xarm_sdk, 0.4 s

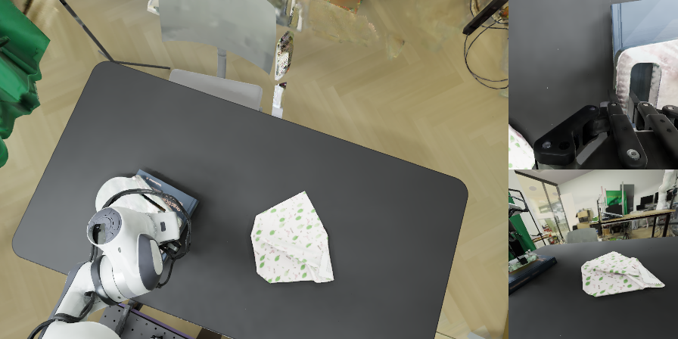R 406 203 94, -3 -15 -99, 16 97 -16, 15. Camera 519 -4 1066, 17 7 -98, 41 -91 0
arm.set_servo_cartesian([406.0, 203.2, 93.7, -171.0, -0.3, 170.6])
arm.set_gripper_position(148)

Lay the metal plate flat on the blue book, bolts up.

arm.set_servo_cartesian([408.1, 183.6, 72.1, -176.4, -0.2, 171.6])
arm.set_gripper_position(1)
